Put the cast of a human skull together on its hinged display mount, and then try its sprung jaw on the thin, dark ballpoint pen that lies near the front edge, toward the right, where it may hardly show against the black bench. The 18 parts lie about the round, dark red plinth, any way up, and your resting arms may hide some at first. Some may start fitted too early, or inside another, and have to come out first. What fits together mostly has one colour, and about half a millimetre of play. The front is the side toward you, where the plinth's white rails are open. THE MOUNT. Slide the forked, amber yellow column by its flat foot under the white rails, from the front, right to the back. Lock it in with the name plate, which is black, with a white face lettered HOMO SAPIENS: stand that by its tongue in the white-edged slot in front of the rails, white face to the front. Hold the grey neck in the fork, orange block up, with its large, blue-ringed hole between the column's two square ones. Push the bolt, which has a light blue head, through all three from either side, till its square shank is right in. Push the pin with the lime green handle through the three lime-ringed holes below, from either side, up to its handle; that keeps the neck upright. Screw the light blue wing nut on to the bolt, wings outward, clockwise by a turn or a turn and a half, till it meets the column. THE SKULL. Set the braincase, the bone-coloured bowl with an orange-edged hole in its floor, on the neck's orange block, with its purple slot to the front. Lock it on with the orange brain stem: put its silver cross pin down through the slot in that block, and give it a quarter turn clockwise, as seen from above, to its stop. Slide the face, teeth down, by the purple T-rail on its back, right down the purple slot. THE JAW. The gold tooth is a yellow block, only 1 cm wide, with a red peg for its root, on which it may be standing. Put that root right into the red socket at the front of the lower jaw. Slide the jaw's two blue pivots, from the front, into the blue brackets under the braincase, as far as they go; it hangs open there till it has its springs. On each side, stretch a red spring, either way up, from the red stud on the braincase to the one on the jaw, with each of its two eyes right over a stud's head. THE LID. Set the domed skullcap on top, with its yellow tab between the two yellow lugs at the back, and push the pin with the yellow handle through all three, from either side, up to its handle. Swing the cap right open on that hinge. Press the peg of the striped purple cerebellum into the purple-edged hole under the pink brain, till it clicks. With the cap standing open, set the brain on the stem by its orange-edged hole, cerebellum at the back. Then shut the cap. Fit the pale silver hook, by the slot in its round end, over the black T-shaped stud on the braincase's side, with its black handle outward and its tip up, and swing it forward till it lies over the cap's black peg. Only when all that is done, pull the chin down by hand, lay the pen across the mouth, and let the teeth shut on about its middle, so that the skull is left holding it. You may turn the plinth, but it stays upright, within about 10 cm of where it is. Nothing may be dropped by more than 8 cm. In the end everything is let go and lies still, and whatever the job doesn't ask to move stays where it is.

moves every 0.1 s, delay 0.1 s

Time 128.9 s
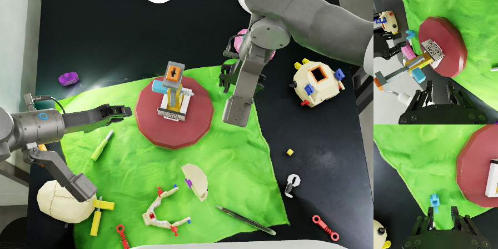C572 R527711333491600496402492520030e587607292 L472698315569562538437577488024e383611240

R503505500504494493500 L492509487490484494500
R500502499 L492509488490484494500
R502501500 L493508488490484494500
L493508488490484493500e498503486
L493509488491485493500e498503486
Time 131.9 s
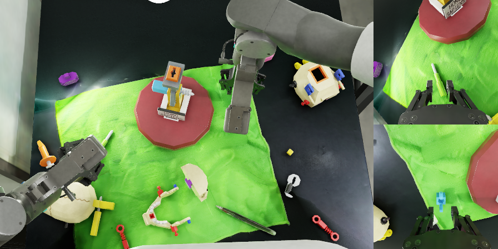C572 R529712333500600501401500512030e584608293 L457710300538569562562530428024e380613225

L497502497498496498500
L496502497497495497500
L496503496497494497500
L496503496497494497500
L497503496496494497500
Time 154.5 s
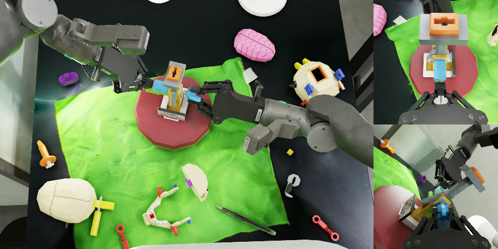C572 R502699327403498526518422561017e602644267 L485701330569571485478501403000e412614277

R497499499482499504490 L505498498
R497499499482499504490 L505498498
R497499499482499504490 L505499498
R497498499482499504490 L505499498
R497498500482499504490e501502498 L505499498
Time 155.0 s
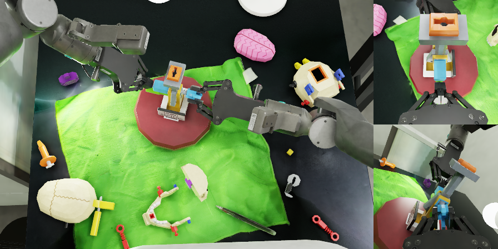C572 R502699327403499526523450583017e602643269 L485701330569571485478501403000e412614277

R497498500482499504490e501504495 L505499498
R498498500481500504490 L506498498
R498498500481500504490 L506498498
R498498499482500504490 L506498498
R497498499482499504490 L506498498
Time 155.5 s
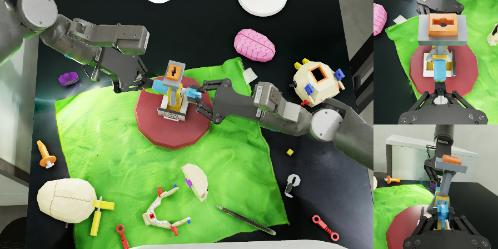C572 R502699327403500526526483595017e602643268 L485701331568571485478501402000e412614277

R497498500481499504490 L506498498
R498498500482500505490e501506493 L506498498
R498498500482500505490e501507492 L506498498
R498498500481500505490 L506498498
R498498500481500504490 L506498498
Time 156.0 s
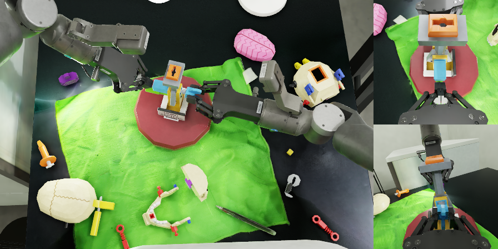C572 R502699327403501525525518595017e603645266 L485701331568571485478501402000e412614277

R498498500481500504490 L506498498
R498498500481500504490 L506498498
R498498500481500505490 L506498497
R498498500482500505490 L506498497
R498498500482500505490 L506498498
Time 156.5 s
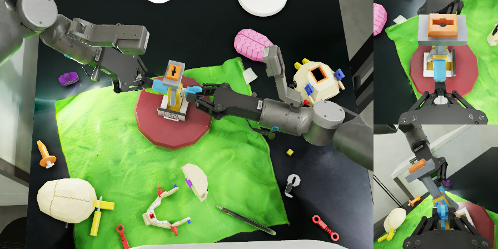C572 R502699328403501525522552583017e603645265 L485701331568571485478501402000e412614277

R498498501481499504490e499506495 L505498498
R498498501481499504490e499506495 L505498498
R498498501482501505490 L506498498
R498498501482501505490 L506498498
R498498501481500504490 L505498498
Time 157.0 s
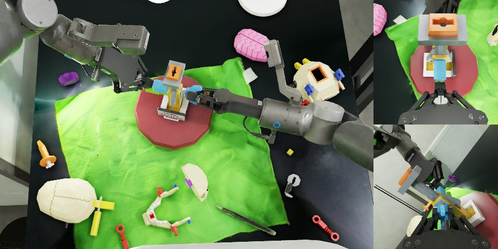C572 R502699328403501524516578560017e603647264 L485701330568571485478501402000e412614277

R498498501489500503490 L505498498
R498498501 L506498498
R498498501 L506498498
R498498501 L505498498
R498498501 L505498498
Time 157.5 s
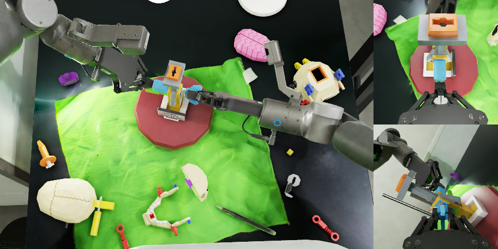C572 R502699328403501524513586549017e603647263 L485701330568571485478501402000e412614277

R498498501 L506498498
R498498501 L506498498
R498498501 L505498498
R498498501 L505498498
R498498501 L506498498
R498498501 L506498498
R498498501 L505498498
R498498501 L505498498
R499499500500500500525 L506498498
R500500500500500499524 L506498498
R501500499506500499536 L505499498
R504499498511500499521 L505499498
R505501498512500498512 L505499498
R505503497514500497509 L505498498
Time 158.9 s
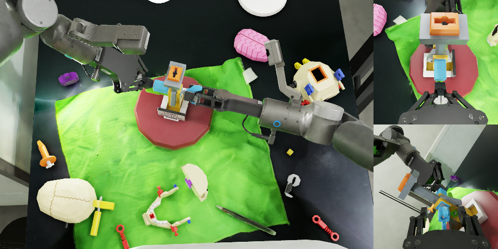C572 R502698328403500524515580558054e603647263 L485701330568571485478501402000e412614277

R505502497516500497507 L505498498
R505502497511500498505 L505499498
R504502498512500498500 L505499498
R502502498516500496500 L505498498
R501502498518500496500 L505498498
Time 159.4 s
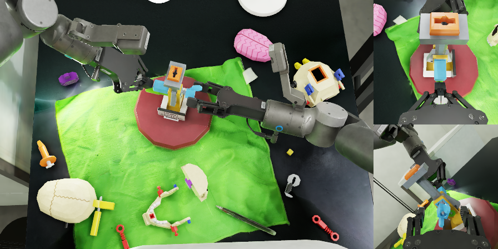C572 R503698327403499525518564575061e603647263 L485701330568571485478501402000e412614277

R501501498519500496500e500504495 L505499498
R501502500519501495500e500504495 L505499498
R500500501518501496500 L505498498
R500499499518500496500 L505498498
R500500499518500496500 L505499498
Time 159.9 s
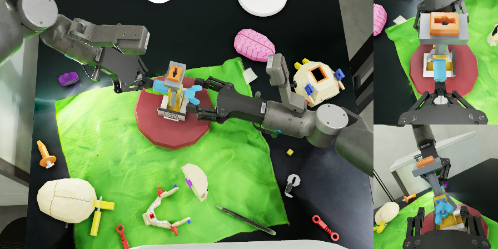C572 R503699327403499525524533591061e603648262 L485701330568571485478501402000e412614277

R500501499518500496500 L505499498
R501501500519500496500 L505498498
R500500500519500496500 L505498498
R500500500518500496500 L505499498
R500501500518500495500 L505499498
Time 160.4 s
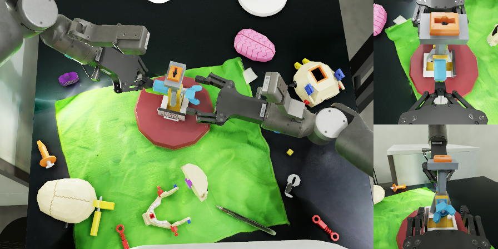C572 R504699327403499525525498597061e603648263 L485701330568571485478501402000e412614277

R500501500519500495500e500504495 L505498498
R501500500519500496500e499506494 L505498498
R501500501518501497500 L505499498
R500500500518500496500 L505499498
R500500500518500496500 L505498498
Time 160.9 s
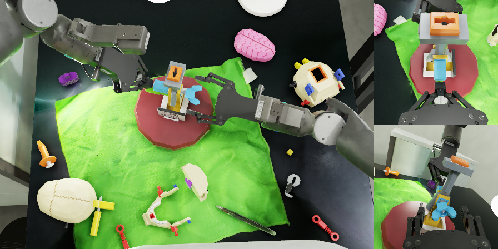C572 R503699326403499525523460589062e603649261 L485701330568571485478501402000e412614277

R501499501510500498487 L505498498
R501500500502500500487e499504495 L505499498
R500501500500500500490e500504496 L505499498
L505498498
L505498498
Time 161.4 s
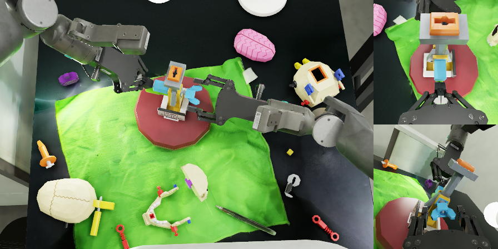C572 R503699327403499525522449583049e602650260 L485701330568571485478501402000e412614277

L505499498
L505499498
R500501499500500500460 L505498498
R500500499500500500460 L505498498
R500500499500500500462 L505499498
R500500499500500500462 L505499498
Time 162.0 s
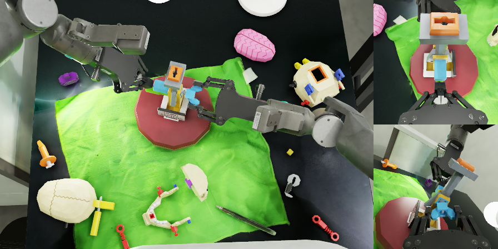C572 R503699327403499525522449583039e602650260 L485701330568571485478501402000e412614277

R500500499500500500462 L505499498
R500500499492500502490 L505499498
R500500500484500504490 L505499498
R499500500481499504490 L505499498
R499500499481499503490 L505499498
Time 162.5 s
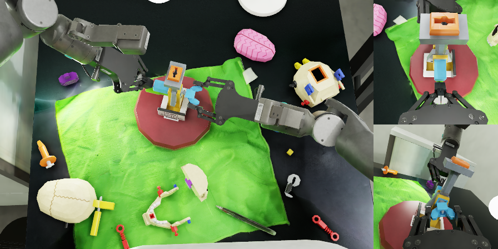C572 R503699327403498526524460588039e603650260 L485701330568571485478501402000e412614277

R499500499481499503490 L505499498
R499500499481499504490e500504495 L505499498
R499500499481499504490e499506494 L505499498
R499500500481500505490 L505499498
R499500500481500505490 L505498498
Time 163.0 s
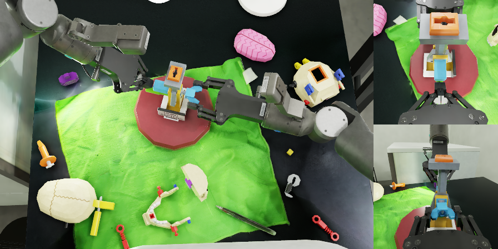C572 R503699327403500525525495597039e603650260 L485701330568571485478501402000e412614277

R499500499481500504490 L505498498
R499500499481500504490 L505499498
R499500499481500504490 L505499498
R499500499480499504490 L505499498
R499500499480499505490 L505499498
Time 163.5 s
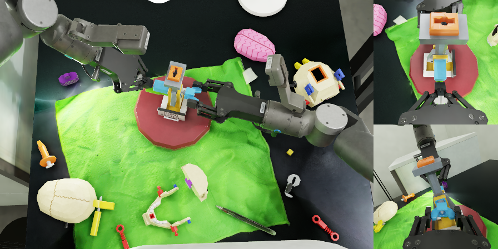C572 R503699327403499525524531592039e603651259 L485701330568571485478501402000e412614277

R500500499481500505490 L505499498
R500500499481500504490 L505498498
R499500499481499504490 L505498498
R500499499481499504490e499505494 L505499498
R499500499481500504490e498506493 L505499498
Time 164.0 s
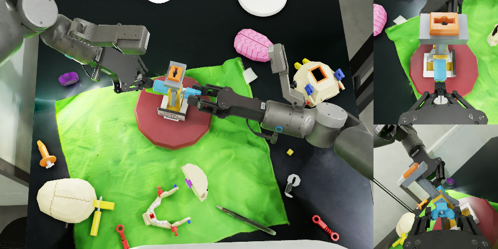C572 R503699327403500525518566573039e603651258 L485701330568571485478501402000e412614277

R499500499480500505490 L505498498
R499499499480500505490 L505498498
R499499500481500505490 L505498498
R499499500481500505490 L505498498
R499500500480500505490 L505498498
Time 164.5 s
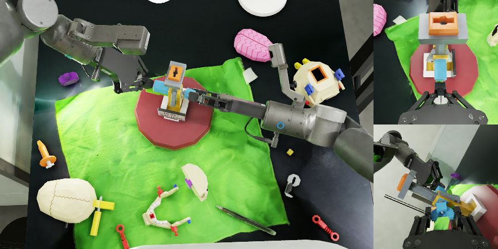C572 R503699327403500525512587548039e602653256 L485701330568571485478501403000e412614277

R498500499480499504490 L505498498
R498500498480499504490 L505498498
R498500498481499505466e497506494 L504498498
R497498498481499505472e496507494 L504498498
R497498498480500505472 L504498498
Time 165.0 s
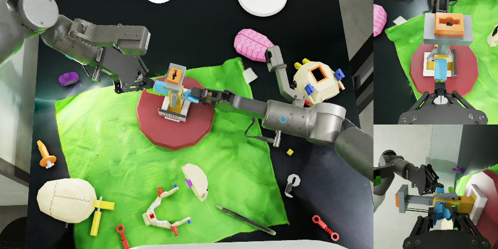C572 R504699327403500525503599511029e602654255 L485701330569571485478501402000e412614277

R497498498481500505472 L504499499
R497498499481499505490 L503499499
R496497499480499505490 L503499499
R496497499489500503490 L503499499
R497498499 L503499499
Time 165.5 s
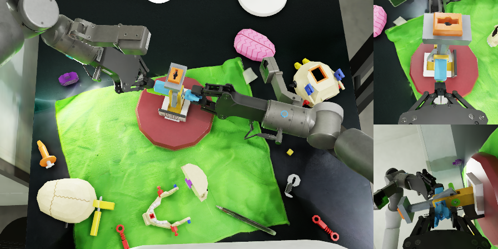C572 R504699327403501525495597478026e601655254 L485701330569571485478501403000e412614277

R497498499 L503499498
R497498499 L503499498
R497498499 L503499499
R497498499 L503499499
R497498499 L503499499
R497498499 L503499499
R497498499 L503499499
R497498499 L503499499
R497498499 L503499499
R497498499 L503499499
R497498499 L503499499
R497498499491499503490 L503499499
R497498499483499505490 L503499499
R497498500489499503490 L503499499
R498498500498500501477 L503499499
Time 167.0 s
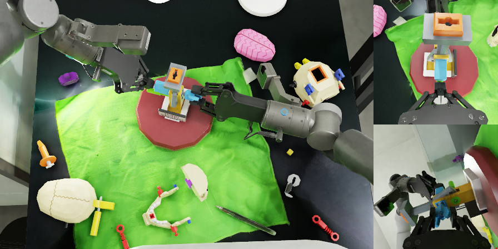C572 R503699327403500525491593465024e600656254 L485701330569571485478501403000e412614277

R498499500500500500536 L503498499
R498499500500500500537 L503498499
R498499500500500500532 L503498499
R501501501500500500513 L502499499
L502499499
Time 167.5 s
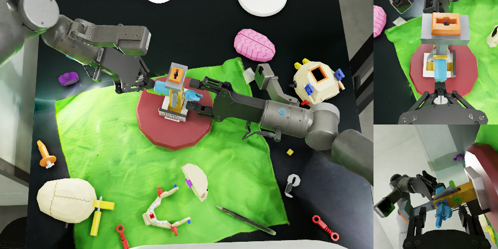C572 R502699327403499524490592463056e600656254 L485701330569571485477501403000e412614277

L502499499
L502499499
L502499499
L502499499
L502499499
L502499499
L502499499
L502499499
L502499499
L502499499
L502499499
L502499499
L502499499
L502499499
L502499499
L502499499
R499499500508501498500 L502499499
R498499499516502497500 L502499499
R499498499519502497500 L502499499
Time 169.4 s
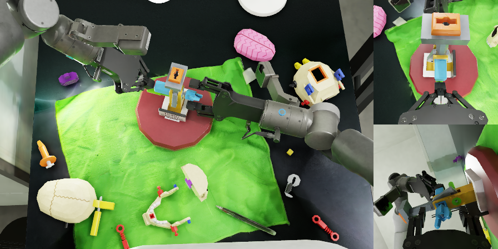C572 R502699327403500524492594467058e600656254 L485701330569571485477501403000e412614277

R500500499519502497500 L502499499
R500500499518501497500 L502499499
R500501498518500496500 L502499499
R500501499519500495500 L502499499
R501500500519501495500 L502499499
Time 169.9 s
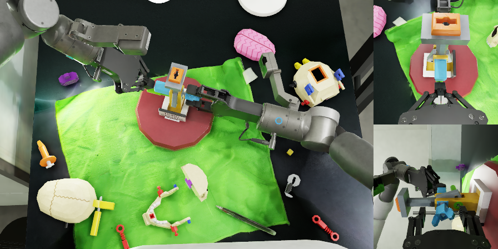C572 R502699326403498526498600502058e600656253 L485701330569571485477501403000e412614277

R501500500518501496500e500503496 L502499499
R501499500518500496500e499503496 L502499499
R501499501518501496500 L502499499
R501499501519501496500 L502499499
R501500499518501496500 L502499499
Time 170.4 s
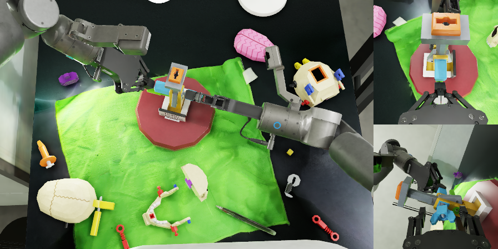C572 R502699327403498526508593535058e600656253 L485701330569571485477501403000e412614277

R501501499518501496500 L502499499
R501500500518500496500 L502499499
R501501500519500496500 L502499499
R501500501519501496500 L502499499
R500500500518501496500 L502499499
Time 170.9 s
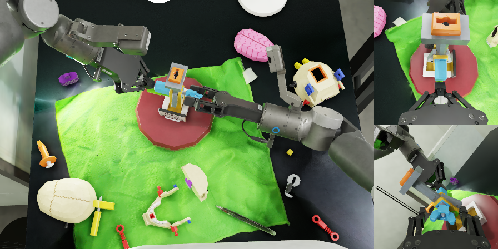C572 R502699327404497526516572567058e600656253 L485701330569571485477501403000e412614277

R500500500518501495500 L502499499
R500500500518501495500 L502499499
R501499500519500496500e498503496 L502499499
R501500500519500496500e497504496 L502499499
R501500502518502496500 L502499499
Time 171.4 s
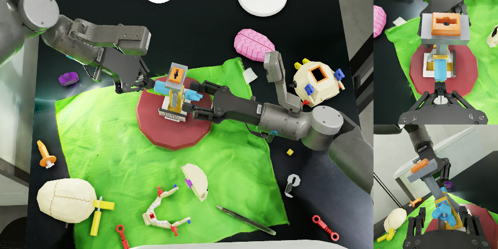C572 R501699326403498525522543588058e600657253 L485701330569571485477501403000e412614277

R501500501518502496500 L502499499
R501499500518501496500 L502499499
R502501500518500496500 L502499499
R502501501519500496500 L502499499
R501500502519501495500 L502499499
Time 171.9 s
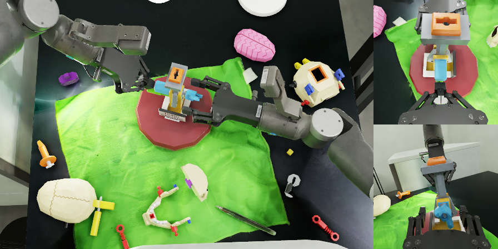C572 R502699326403497526525509596058e599657253 L485701330569571485477501403000e412614277

R500499500518501496500 L502499499
R501498500518501496500e499503496 L502499499
R501500501519501496500e498503496 L502499499
R501498502519501497500 L502499499
R501500501518501496500 L502499499
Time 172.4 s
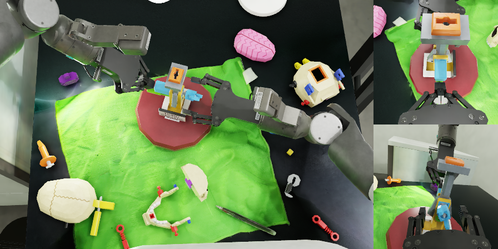C572 R502699326403497525525473593058e599657252 L485701330569571485477501403000e412614277

R501499502518501496500 L502499499
R501498501519501497486 L502499499
R501498501519501497486 L502499499
R501499501510501498475 L502499499
R501499501502501500482 L502499499
